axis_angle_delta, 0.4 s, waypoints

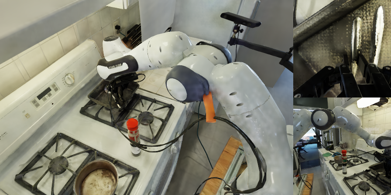R 734 -115 36, -1 0 -100, 36 93 0, 24. Camera 151 396 783, 43 -56 -71, -79 -61 0

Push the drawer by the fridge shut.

position: 0.2 0.1 4.0; rotation: 0.45 -0.83 0.34 0.3; gripper: 2.4
